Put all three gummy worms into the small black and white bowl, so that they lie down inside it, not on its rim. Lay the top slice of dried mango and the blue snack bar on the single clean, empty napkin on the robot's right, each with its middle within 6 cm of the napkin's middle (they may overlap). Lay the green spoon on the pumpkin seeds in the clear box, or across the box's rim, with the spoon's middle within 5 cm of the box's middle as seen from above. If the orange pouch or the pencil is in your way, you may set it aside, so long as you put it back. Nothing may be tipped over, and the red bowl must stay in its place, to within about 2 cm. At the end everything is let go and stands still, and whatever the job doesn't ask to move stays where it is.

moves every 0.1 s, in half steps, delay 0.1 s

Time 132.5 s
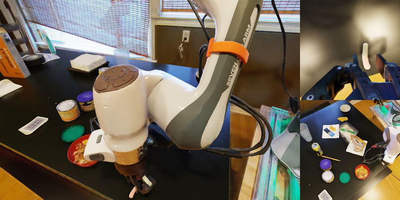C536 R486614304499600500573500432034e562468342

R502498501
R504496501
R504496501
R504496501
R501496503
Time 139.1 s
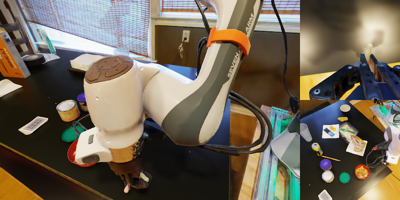C536 R483607302497600500584503446009e564467343

R520492504499500493490
R517496500499502493490
R510496502
R504494500
R500496500
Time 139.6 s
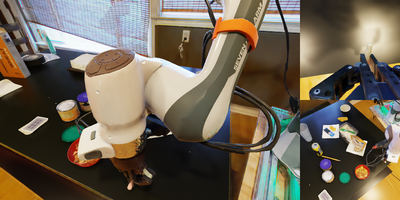C536 R486607303500600500584500446009e565465343

hold
hold
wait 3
R501480503
R504460506500502500490
R522432537500516500490
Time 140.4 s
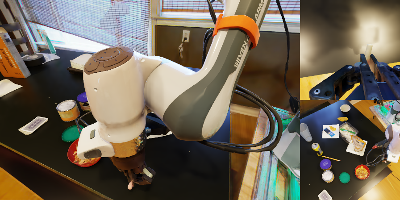C536 R486606303500600500584500445009e567464343

R542414568502528501490
R570420612504544501490
R591434644506554502490
R605458662507562503490
R609476668509566504490
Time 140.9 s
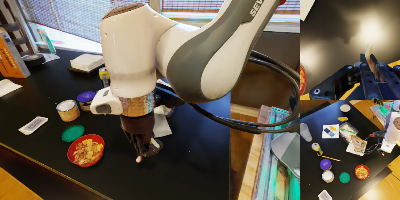C536 R495593317502600496568495427009e582454339

R608488668510568506490
R602490665510568506490
R596490663512568507490
R592488664512568507490
R590490663510568506490
